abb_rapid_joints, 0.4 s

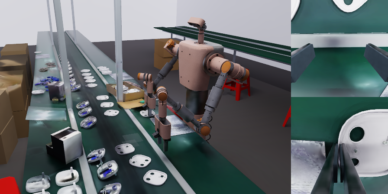R joints 131 -90 -130 -96 31 126 51, 317 -127 21, 0 -1 -100, 0 -100 1, 2. L joints -114 -86 104 -110 -12 133 -18, 448 410 77, -2 1 -100, -2 -100 -1, 78. Camera 991 1612 843, -32 -88 -34, -94 34 0
T_ROB_R: MoveAbsJ [131.4,-89.9,-129.5,-95.9,31.0,126.1,51.1], vmax, fine, tool0;
T_ROB_R: g_MoveTo 2.4;
T_ROB_L: MoveAbsJ [-114.2,-85.7,103.7,-109.5,-12.3,132.9,-18.3], vmax, fine, tool0;
T_ROB_L: g_MoveTo 78.0;

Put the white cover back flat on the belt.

T_ROB_R: MoveAbsJ [133.0,-90.8,-128.2,-97.4,31.8,129.3,51.6], vmax, fine, tool0;
T_ROB_R: g_MoveTo 0.0;
T_ROB_L: MoveAbsJ [-114.0,-85.6,103.6,-109.6,-12.3,132.9,-18.2], vmax, fine, tool0;
